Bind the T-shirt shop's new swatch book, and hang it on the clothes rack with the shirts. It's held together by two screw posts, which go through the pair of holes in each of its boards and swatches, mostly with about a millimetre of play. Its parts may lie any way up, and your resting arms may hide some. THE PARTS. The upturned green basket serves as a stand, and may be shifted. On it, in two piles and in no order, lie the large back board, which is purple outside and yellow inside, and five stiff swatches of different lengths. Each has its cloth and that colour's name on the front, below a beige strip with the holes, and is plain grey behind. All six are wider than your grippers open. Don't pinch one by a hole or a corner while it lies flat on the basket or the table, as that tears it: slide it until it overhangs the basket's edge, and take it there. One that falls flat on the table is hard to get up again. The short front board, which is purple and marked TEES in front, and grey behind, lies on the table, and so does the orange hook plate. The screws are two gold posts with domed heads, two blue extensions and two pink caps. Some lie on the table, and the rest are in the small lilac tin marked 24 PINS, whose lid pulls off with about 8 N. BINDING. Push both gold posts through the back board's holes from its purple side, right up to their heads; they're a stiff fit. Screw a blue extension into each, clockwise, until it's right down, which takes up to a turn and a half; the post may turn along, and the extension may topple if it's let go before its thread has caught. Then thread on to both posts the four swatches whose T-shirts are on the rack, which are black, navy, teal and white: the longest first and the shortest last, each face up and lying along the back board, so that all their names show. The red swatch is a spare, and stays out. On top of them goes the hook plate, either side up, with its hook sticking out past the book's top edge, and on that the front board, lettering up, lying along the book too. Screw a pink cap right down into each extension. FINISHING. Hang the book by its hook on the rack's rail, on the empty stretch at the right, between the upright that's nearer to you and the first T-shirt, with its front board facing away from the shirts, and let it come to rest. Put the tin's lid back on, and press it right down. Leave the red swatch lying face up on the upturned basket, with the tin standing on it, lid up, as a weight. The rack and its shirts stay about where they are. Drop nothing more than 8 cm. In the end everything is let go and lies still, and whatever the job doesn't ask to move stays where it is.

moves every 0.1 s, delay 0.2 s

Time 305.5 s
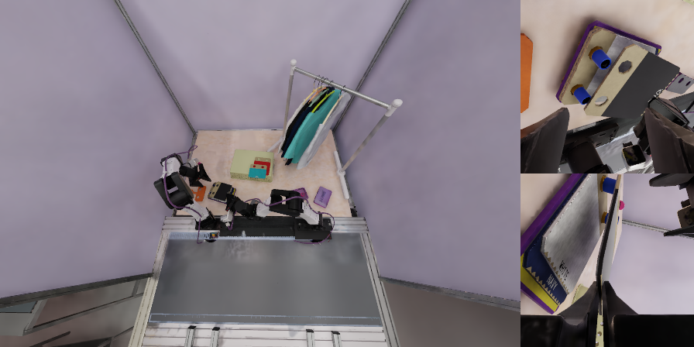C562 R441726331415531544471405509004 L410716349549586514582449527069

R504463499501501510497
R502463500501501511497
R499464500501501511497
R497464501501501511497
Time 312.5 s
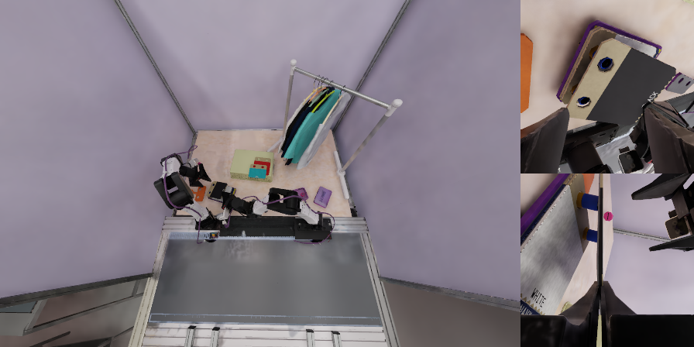C562 R434723334412525540476403508003 L410716349549586514582449527069

R505507499
R504509499
R504511499
R504512499
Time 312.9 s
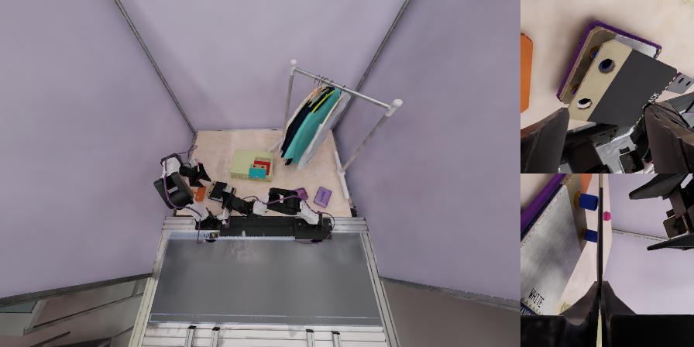C562 R434722334412524541477403508003 L410716349549586514582449527069

R504511499
R504509499
R504507499
R504507498
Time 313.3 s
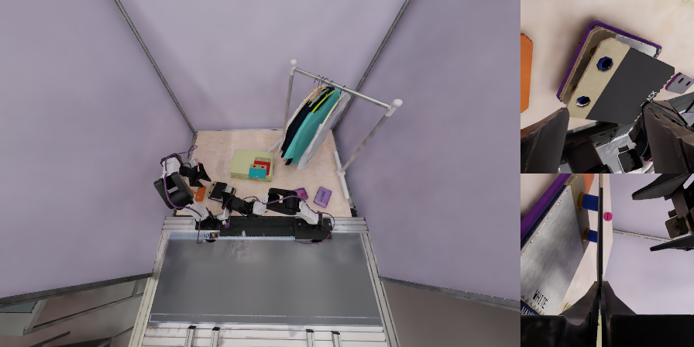C562 R434723334412525541477403508003 L410716349549586514582449527069

R504507499
R504508498
R504508499
R502505499
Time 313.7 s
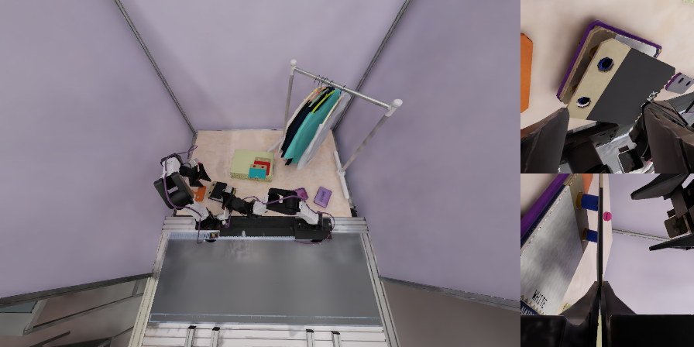C562 R434723334412524541477403508003 L410716349549586514582449527069

R501504500
R501502500
hold
hold
